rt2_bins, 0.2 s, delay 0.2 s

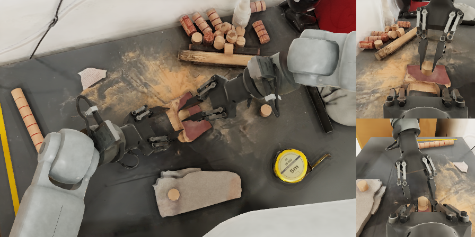R 363 -12 50, -11 76 -64, 99 14 1, 23. L 362 13 13, 33 -69 -64, -90 -43 0, 55. Camera 111 31 1076, 23 -3 -97, -12 -99 0

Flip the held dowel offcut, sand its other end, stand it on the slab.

0 85 131 128 127 128 119 225 128 128 128 128 128 128 94
